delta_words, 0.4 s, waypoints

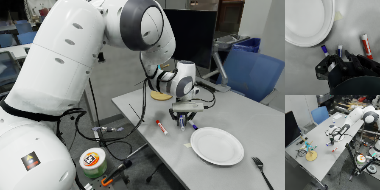R 175 598 691, -1 100 0, -100 0 9, 36. Camera 622, -3 51 86, 100 6 0

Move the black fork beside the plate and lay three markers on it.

R right 6 down 10 away 4 tipaway 0 close 1
